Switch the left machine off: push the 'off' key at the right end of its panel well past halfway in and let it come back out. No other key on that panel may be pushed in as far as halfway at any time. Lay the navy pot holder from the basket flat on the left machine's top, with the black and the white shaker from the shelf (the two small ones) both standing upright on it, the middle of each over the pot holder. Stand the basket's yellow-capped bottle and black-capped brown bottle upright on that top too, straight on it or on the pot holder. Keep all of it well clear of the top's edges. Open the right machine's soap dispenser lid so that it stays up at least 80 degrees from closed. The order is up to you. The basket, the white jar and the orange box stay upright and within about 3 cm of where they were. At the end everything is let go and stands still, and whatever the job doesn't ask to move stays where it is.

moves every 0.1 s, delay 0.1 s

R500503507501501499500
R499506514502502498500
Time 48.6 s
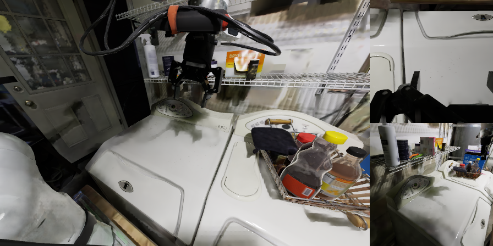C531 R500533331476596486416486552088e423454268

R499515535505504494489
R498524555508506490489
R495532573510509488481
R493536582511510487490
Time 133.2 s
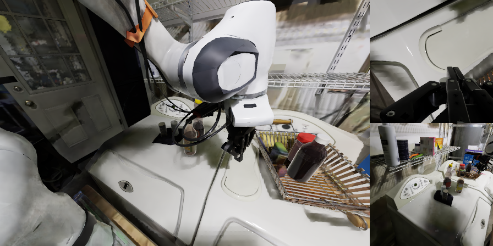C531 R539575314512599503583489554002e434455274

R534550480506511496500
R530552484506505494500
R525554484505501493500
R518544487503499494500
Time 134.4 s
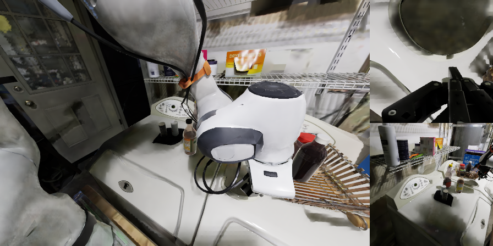C531 R553599303522597508588477541000e452461292

R500499505
R499499502
hold
hold
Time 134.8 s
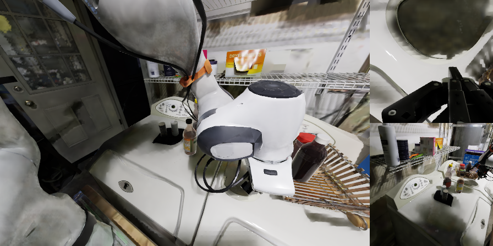C531 R553598304523597509588476542000e452461292

hold
R500506499
R502513497
R503518496
R505523494
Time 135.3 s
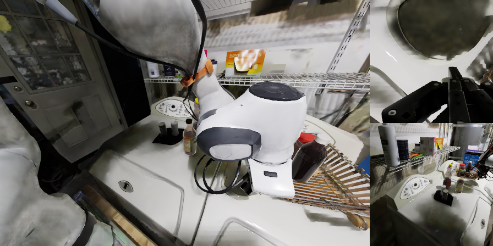C531 R553599304522597511588475541000e453462292

R506523495
R507522496
R507519497
R506516497
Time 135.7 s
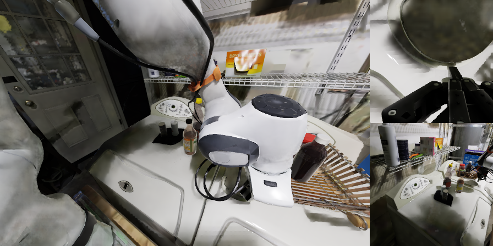C531 R553605303520597511588477541000e457464294

R506511497
R506507497
R506504497
R505502497
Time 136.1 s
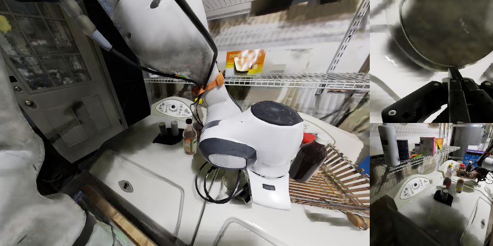C531 R553608303520597511588477542000e459465296

R505502497
R504502497
R502502498
R501502499
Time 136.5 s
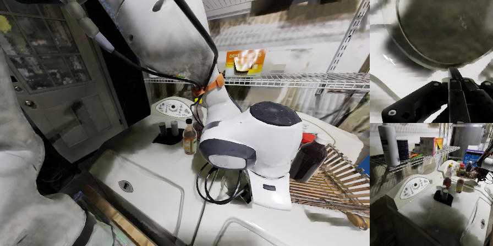C531 R554608303522597510588476542000e460466296

hold
hold
hold
hold
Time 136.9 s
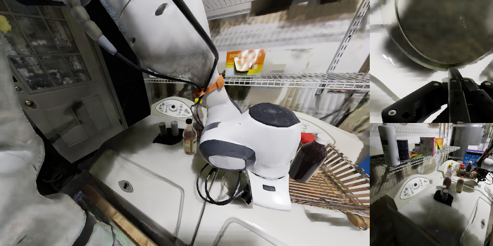C531 R554609303522597509588476542000e460466296

R499499503
R497499506
R496499508
R494499510
R494499510
R494499510
R493500509
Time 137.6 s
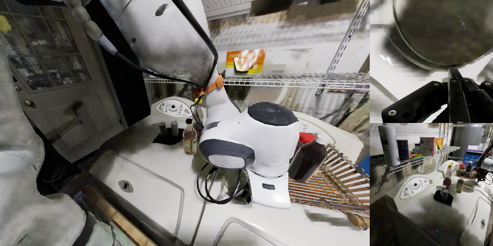C531 R555608303523597509587475542000e460466297

R493500508
R493500508
R493500508
R493500507
R492501506
R492501505
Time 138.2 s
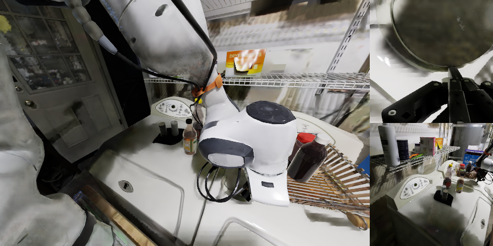C531 R555608304523597509587475542000e460466297

R492502504
R492502504
R492502504
R492502504
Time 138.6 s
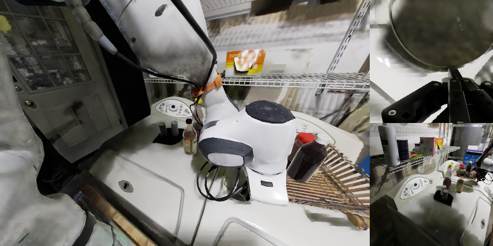C531 R555608304524597509588475541000e460466297

R492502504
R492502504
R492502504
R492502504
R492502504
R492501504
R492501505
R492500506
R491499506
R491495507
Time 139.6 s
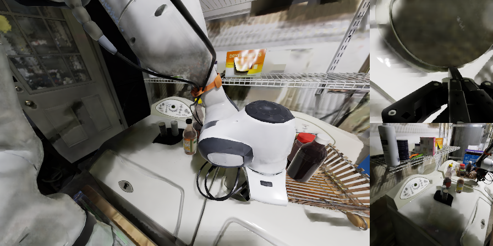C531 R555608304524597509588475541000e459466297

R490491508
R489485509500499503500
R489480509501499504500
R486472511500499507500
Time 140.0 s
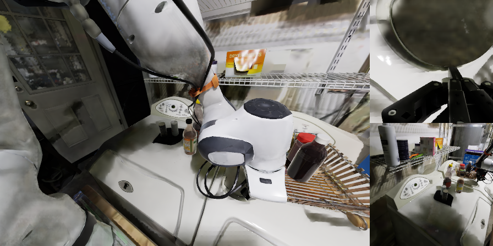C531 R555607304523597507588476541000e458465297

R484467512500499509500
R479462515499499511500
R475460517499499512500
R469461521499500513500
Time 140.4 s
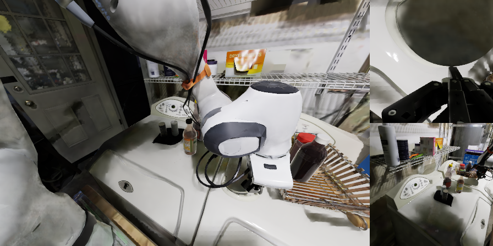C531 R553599305518598504589483542000e453462294

R465463523499500512500
R459467526498500511500
R456472528498500510500
R452479530499500509500
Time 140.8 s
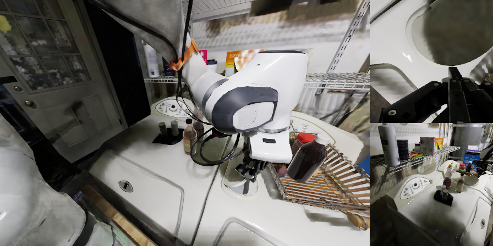C531 R546589309508600501590492543000e446458287

R452485529499500507500
R458489520499500504500
R462490512
R471480503
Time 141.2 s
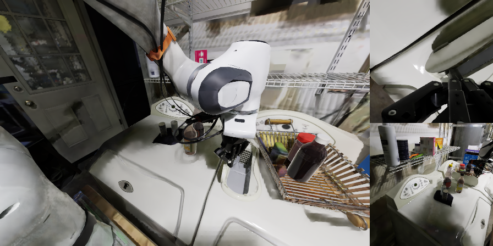C531 R532586321500600500590500543000e440456281

R478468498
R487454492501501499520
R493444488501501499520
R497439483501501499540
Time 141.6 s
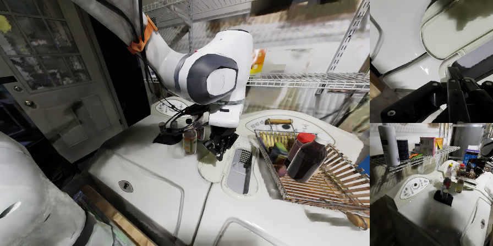C531 R524580324499600499590501544007e434455274

R501437480500501499538
R505437478500501498540
R507439478499502498540
R507450479499502498540
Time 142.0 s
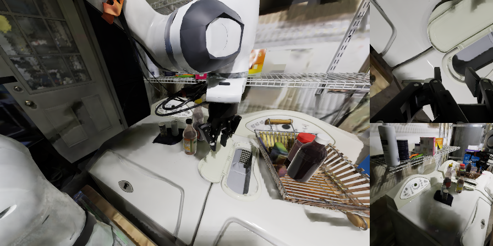C531 R522564322499600501590501544042e427455264

R508460481498502498540
R508474484498501499532
R508484486497501499524
R509490487497501499515
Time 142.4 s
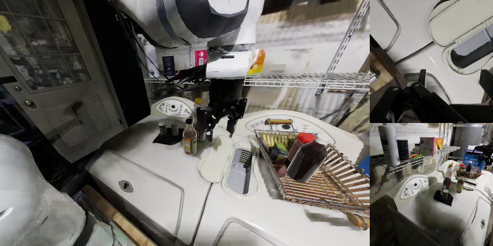C531 R522554320499600502590500544077e423456259

R509492487497501499506
R509492487497501499500
R510492487497501499500
R509493489
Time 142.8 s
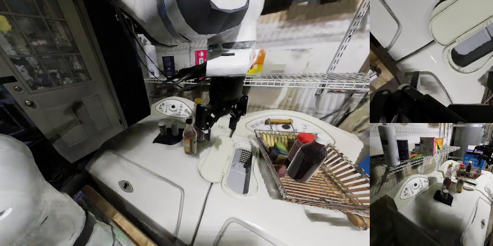C531 R522554319499600501590500544088e422456259

R507495493
R504498496
R502501499
R501502500
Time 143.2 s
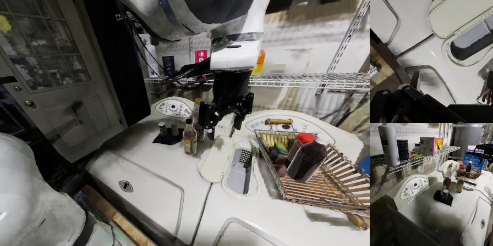C531 R524552317500600500591500542088e422456260

hold
hold
hold
hold
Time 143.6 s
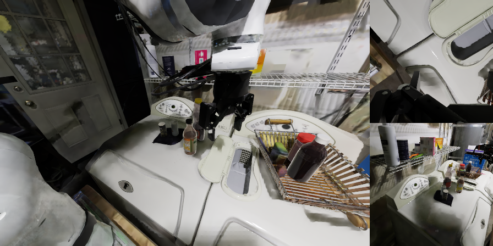C531 R524552317500600499590501543088e422455260

hold
hold
hold
hold
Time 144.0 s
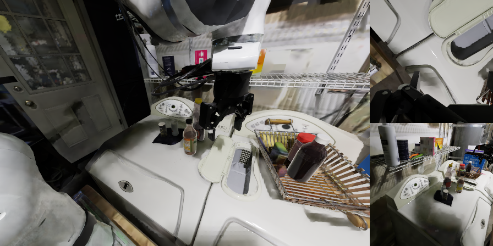C531 R524552317500600499590501543088e423455260

hold
hold
hold
hold
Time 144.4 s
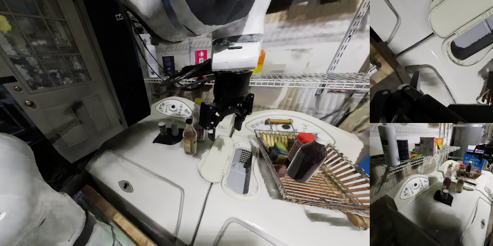C531 R524552317500600499590501543088e423455260

hold
hold
hold
hold
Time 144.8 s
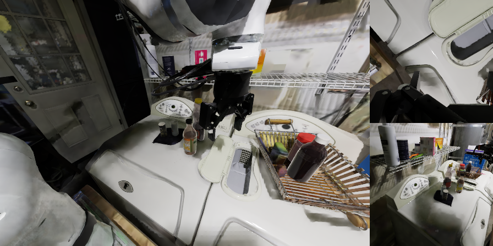C531 R524552317500600499590501543088e423455260

done
